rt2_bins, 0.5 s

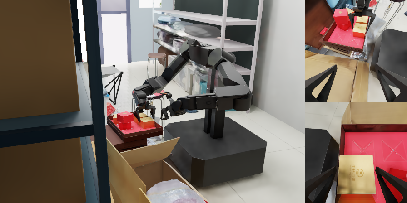R 420 10 54, -5 64 -76, 100 8 0, 99. L 366 248 165, 24 -65 -72, -94 -33 -2, 99. Camera 989 1685 829, -32 -88 -34, -94 34 0

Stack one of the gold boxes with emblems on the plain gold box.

0 130 127 134 128 127 128 58 128 128 128 128 128 128 1
